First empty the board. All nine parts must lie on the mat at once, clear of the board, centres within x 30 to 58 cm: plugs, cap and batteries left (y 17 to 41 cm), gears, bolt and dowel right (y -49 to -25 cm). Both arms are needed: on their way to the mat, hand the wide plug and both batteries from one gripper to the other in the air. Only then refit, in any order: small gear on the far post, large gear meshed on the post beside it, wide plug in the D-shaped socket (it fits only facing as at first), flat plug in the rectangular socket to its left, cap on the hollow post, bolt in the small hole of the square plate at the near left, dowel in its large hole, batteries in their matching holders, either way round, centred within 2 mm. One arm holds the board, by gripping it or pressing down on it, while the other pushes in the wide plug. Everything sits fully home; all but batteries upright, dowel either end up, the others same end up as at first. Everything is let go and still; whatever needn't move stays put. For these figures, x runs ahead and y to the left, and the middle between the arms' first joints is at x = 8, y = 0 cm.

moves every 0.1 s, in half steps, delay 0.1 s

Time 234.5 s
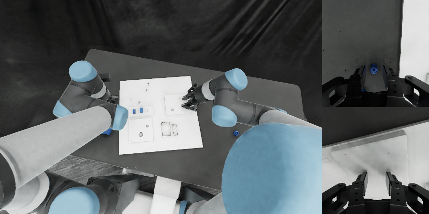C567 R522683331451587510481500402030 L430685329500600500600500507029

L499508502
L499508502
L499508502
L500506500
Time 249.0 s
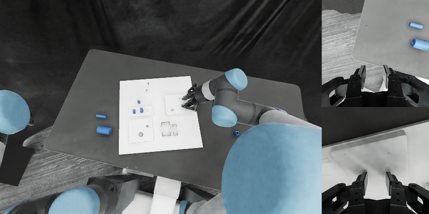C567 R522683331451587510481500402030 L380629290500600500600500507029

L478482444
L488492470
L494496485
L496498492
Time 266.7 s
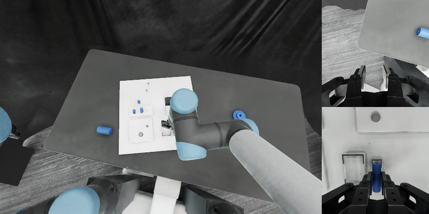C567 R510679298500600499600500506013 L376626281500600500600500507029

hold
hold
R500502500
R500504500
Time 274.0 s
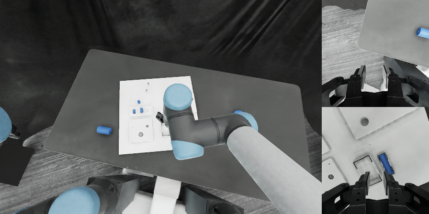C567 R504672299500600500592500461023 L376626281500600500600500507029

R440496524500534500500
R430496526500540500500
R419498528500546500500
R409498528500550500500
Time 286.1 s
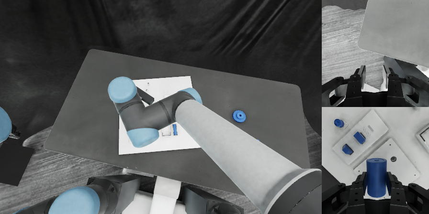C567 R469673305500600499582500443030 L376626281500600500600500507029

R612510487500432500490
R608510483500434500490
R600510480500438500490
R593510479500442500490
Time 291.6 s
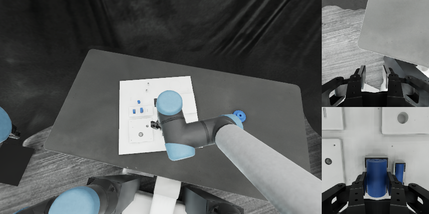C567 R500682299500600500600500507030 L376626281500600500600500507029

hold
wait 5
R500500500500500500514
R500500500500500500514
R500500500500500500514
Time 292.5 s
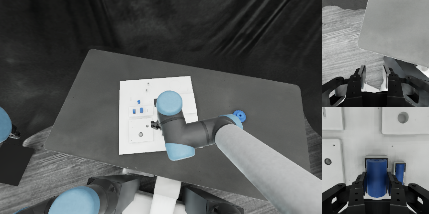C567 R500682299500600500600500507030 L376626281500600500600500507029

R500500500500500500514
R500498500500500500513
hold
R500490500
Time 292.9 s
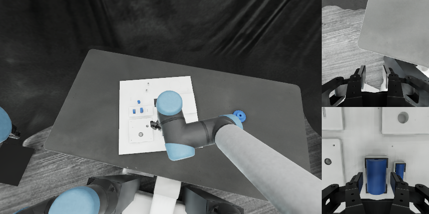C567 R500682299500600500600500507044 L376626281500600500600500507029

R500482500
R500466500500506500500
R500450503500510500500
R508442506503516500500
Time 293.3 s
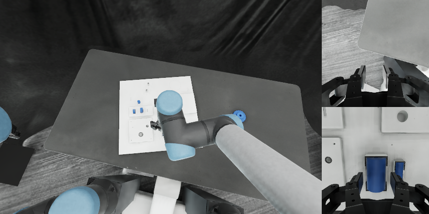C567 R500681298500600499600500506044 L376626281500600500600500507029

R517440508503518500500
R525446510503520500500
R534452512502522501500
R530466511502516501500
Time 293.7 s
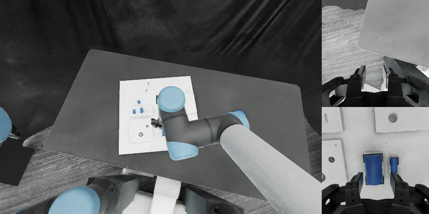C567 R501675298501600499600499501044 L376626281500600500600500507029

R521476509502512501500
R512484507502508501500
R507488508
R503492505
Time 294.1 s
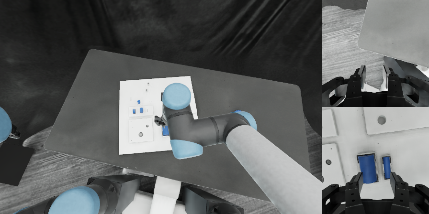C567 R504672299500600499600500494044 L376626281500600500600500507029

R501492506
R501494506
R499496504
R500498503
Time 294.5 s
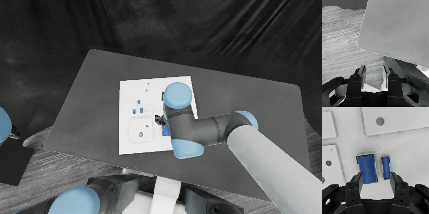C567 R505671299500600499600500493044 L376626281500600500600500507029

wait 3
R511502506
R543506526
R593512553500504500500
R653518578500506500500
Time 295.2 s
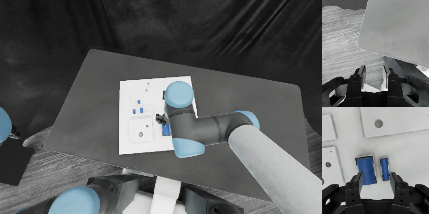C567 R506671301500600500600500493044 L376626281500600500600500507029

R716526595500510500500
R685524576500508500500
R725528571498510499500
R757532556498512499500
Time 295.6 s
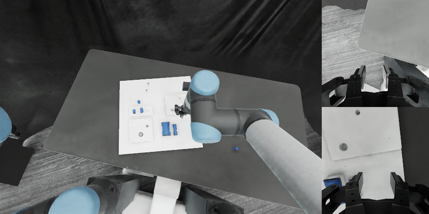C567 R527673311500600500599500489044 L376626281500600500600500507029

R711526540498510499500
R741530525500510500500
R751532508500510500500
R701526501500508500500
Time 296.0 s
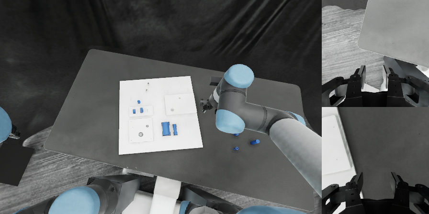C567 R555676317500600500599500485044 L376626281500600500600500507029

R704526488500508500500
R681524478499508502500
R650522476499506502500
R606516479
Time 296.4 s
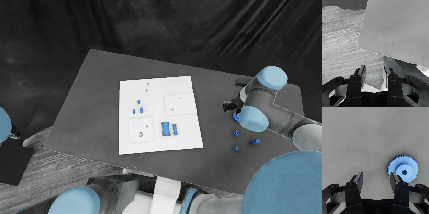C567 R580679316500600500598500481044 L376626281500600500600500507029

R565512485
R535508492
R517506495
R507506498
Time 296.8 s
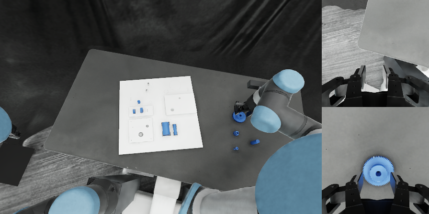C567 R590680314500600500598500480044 L376626281500600500600500507029

R501504498
hold
hold
hold
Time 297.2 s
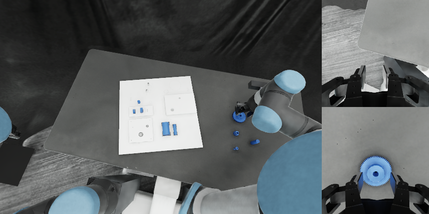C567 R591680314500600500598500480044 L376626281500600500600500507029

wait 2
R497502500
R497504500
R497506500
R498508499
R498508499
R500510497
R500510497
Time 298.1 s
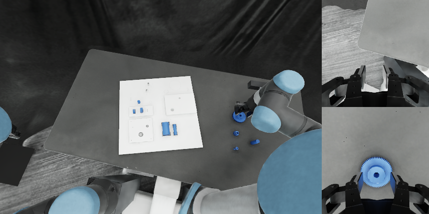C567 R591681314500600500598500480044 L376626281500600500600500507029

R498512496
R498512496
R498512496
R498512496
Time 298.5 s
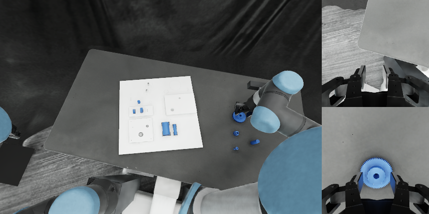C567 R591682315500600500598500480044 L376626281500600500600500507029

R498512496
R498512496
R498512496
R498512496
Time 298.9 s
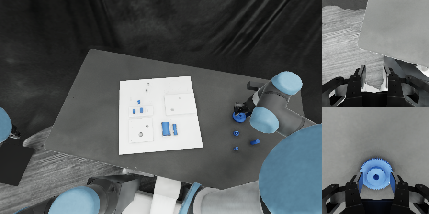C567 R591683315500600500598500480044 L376626281500600500600500507029

R498512496
R498512496
R498512496
R498512496
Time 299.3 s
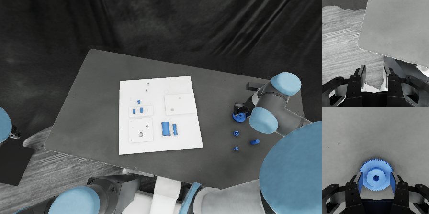C567 R591684315500600500598500480044 L376626281500600500600500507029

R498510496
R498508496
R498506496
R498506496
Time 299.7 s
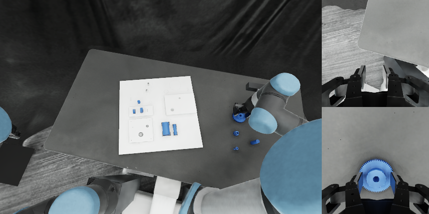C567 R591685315500600500598500480044 L376626281500600500600500507029

R498504496
R498504499
R498502499
hold
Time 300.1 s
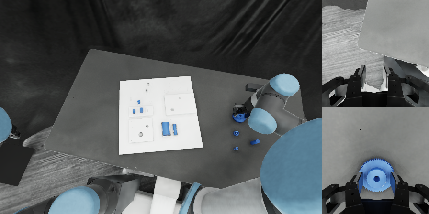C567 R590685314500600500598500480044 L376626281500600500600500507029

hold
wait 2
R500498500500500500460
R500498500500500500460
R500498500500500500460
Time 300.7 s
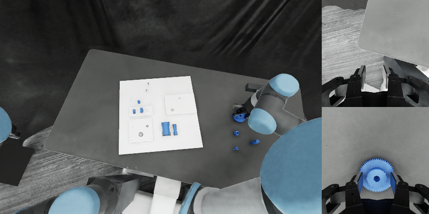C567 R590686314499600500598501480044 L376626281500600500600500507029

hold
R502496501501500498466
R502496501501500498469
R502486501501500498469
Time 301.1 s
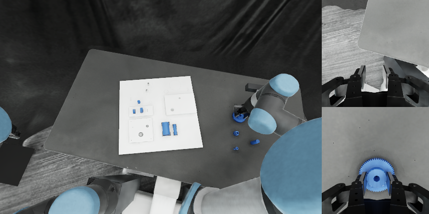C567 R590686314499600500598501480031 L376626281500600500600500507029

R502478501500500500469
R500458500
R500440500
R493432505
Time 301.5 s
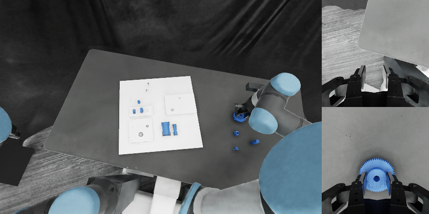C567 R590683314499600500598500480031 L376626281500600500600500507029

R485430509
R476438511
R469446514
R474460513
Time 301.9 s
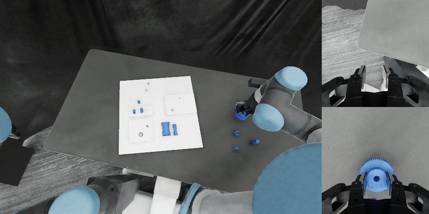C567 R588676314499600499598501480031 L376626281500600500600500507029

R481474511
R491484508
R496490505
R499492504
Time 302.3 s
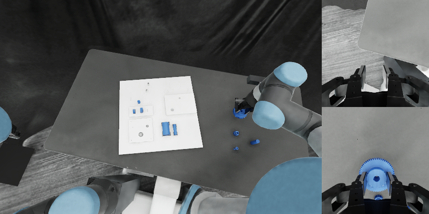C567 R586672315499600499598501480031 L376626281500600500600500507029

R502494504
R502496504
R502496504
R502498501
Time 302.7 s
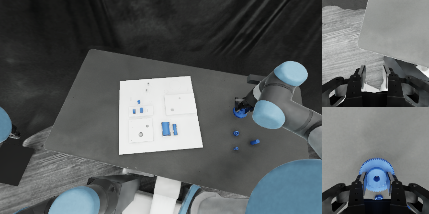C567 R585672315499600500598500480031 L376626281500600500600500507029

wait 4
R491502508
R464500535
R420500575
R364500617
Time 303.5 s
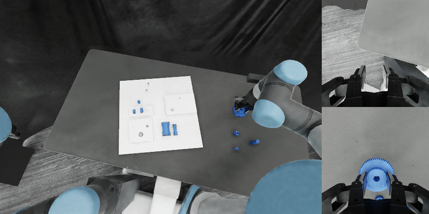C567 R584671317500600500598500480031 L376626281500600500600500507029

R298502651
R325504627
R273508634
R220514630
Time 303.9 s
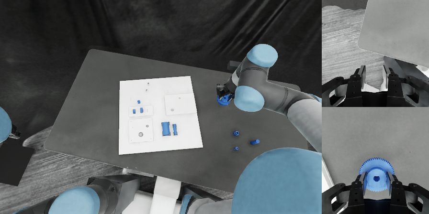C567 R566671333500600500598500480031 L376626281500600500600500507029

R264514601
R213520594
R282518562
R235522550
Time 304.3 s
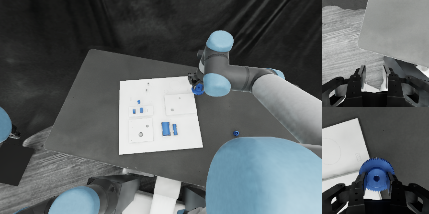C567 R536672347500600500598500480031 L376626281500600500600500507029

R299518532
R256524521
R237528506
R286524499
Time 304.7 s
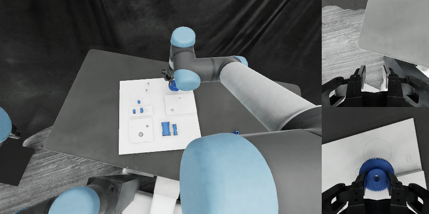C567 R508673352500600500598501480031 L376626281500600500600500507029

R294524490
R339522484
R388518487
R429514490
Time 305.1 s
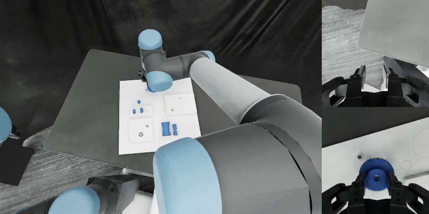C567 R483675351499600500598501480031 L376626281500600500600500507029

R462510493
R481508495
R491508498
R497508498
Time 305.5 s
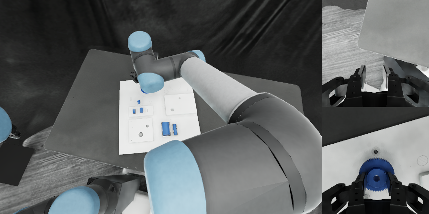C567 R477676350499600500598501480031 L376626281500600500600500507029

R500506500
hold
hold
hold
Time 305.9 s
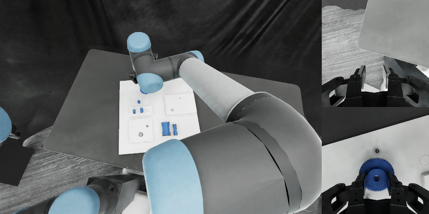C567 R476677350500600500598500480031 L376626281500600500600500507029

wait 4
R503500500
R501502498
R501504498
R500504497
R500506497
R500508497
R500510497
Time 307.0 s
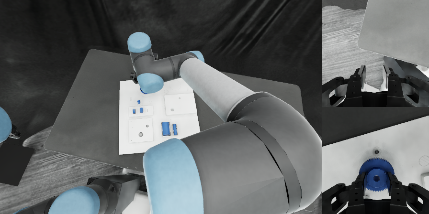C567 R476677351500600500598500480031 L376626281500600500600500507029

R500510497
R501512496
R501512496
R501512496
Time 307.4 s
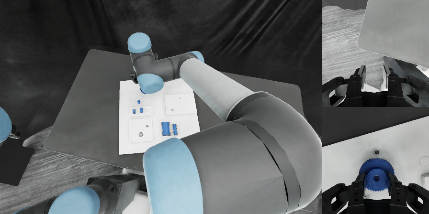C567 R476678351499600500598501480031 L376626281500600500600500507029

R501512496
R501512496
R500510497
R500510497
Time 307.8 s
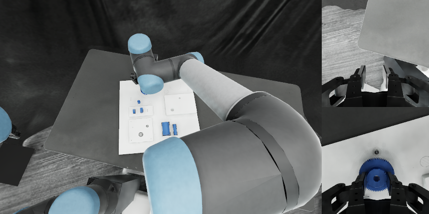C567 R476679350499600500598501480031 L376626281500600500600500507029

R500508497
R500508497
R500508497
R500508497
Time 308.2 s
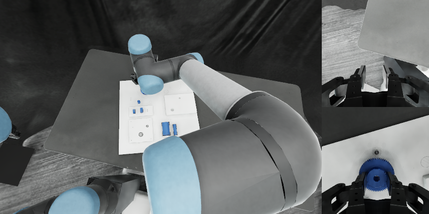C567 R476679350500600500598501480031 L376626281500600500600500507029

R500508497
R500510497
R500510497
R500510497
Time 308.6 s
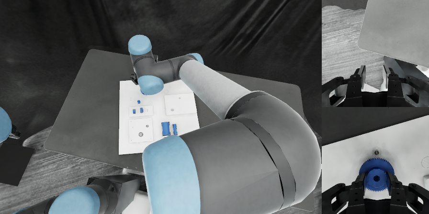C567 R476680350500600500598501480031 L376626281500600500600500507029

R500510497
R500500500
hold
hold
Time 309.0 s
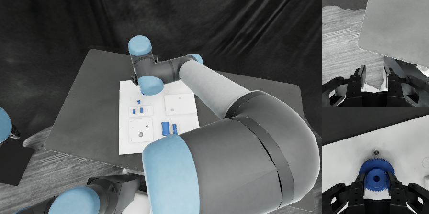C567 R476681350500600500598500480031 L376626281500600500600500507029

hold
hold
hold
R499500502
hold
R498502499
R498504499
R498506499
R498508499
R498508499
R500500500
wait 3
R500500497
R500502497
hold
R500504497
R500506497
R500506497
R500506497
R500508497
R500510497
R500510497
R500512497
R500514497
R500514497
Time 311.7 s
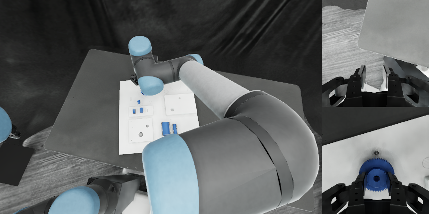C567 R476681350500600500598500480031 L376626281500600500600500507029

R500514497
R500514497
R500514497
R500514497
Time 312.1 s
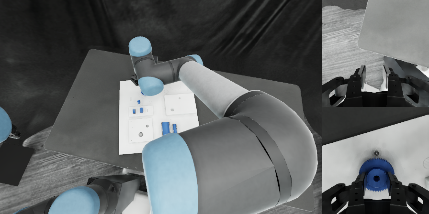C567 R476682350500600500598501480031 L376626281500600500600500507029

R500514497
R500514497
R500514497
R500512497
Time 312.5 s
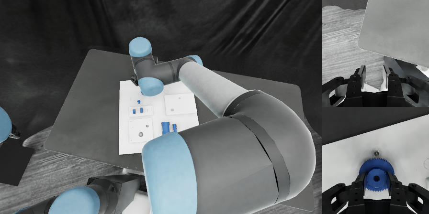C567 R476683350500600500598501480031 L376626281500600500600500507029

R500512497
R500512497
R500512497
R500512497
R500512497
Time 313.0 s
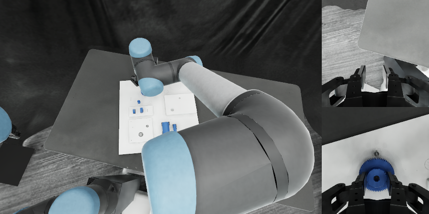C567 R476683350500600500598501480031 L376626281500600500600500507029

R500512497
R500512497
R500512497
R500512497
R500512497
R500510497
R500510497
R500508497
R500508497
R500508497
R500508497
R500508497
R500508497
R500508497500500497514
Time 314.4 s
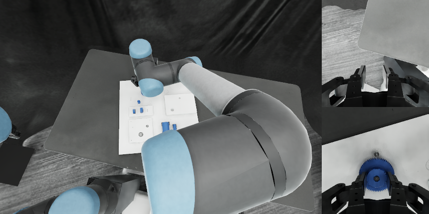C567 R476684350500600500598501480031 L376626281500600500600500507029

R500506497500500497513
R500506497500500497513
R500506497498500499513
R500506497500500500513
